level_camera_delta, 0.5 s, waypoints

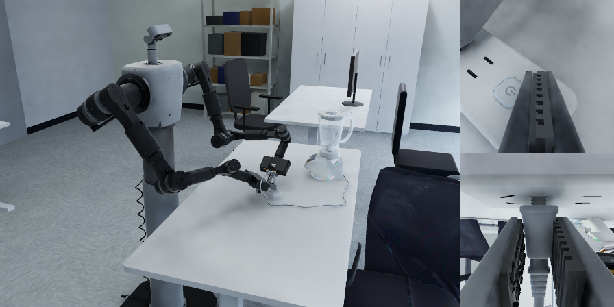R 209 847 1851, 83 44 33, -37 0 93, 14. L 193 856 1922, -39 57 -73, -88 0 47, 0. Camera 903, 0 34 94, 100 0 0

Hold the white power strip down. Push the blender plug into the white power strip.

R500508500501501501486 L500502502501500500500
